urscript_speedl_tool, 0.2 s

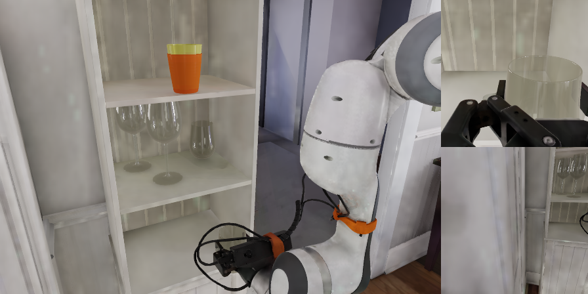R 26 508 664, -43 6 90, 90 -1 43, 76. Camera 631, 0 35 94, 100 0 0

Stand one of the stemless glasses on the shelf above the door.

speedl(in_tool([-0.021, -0.002, 0.137, 0.00, 0.00, 0.00]), a=5)
rq_move(152)
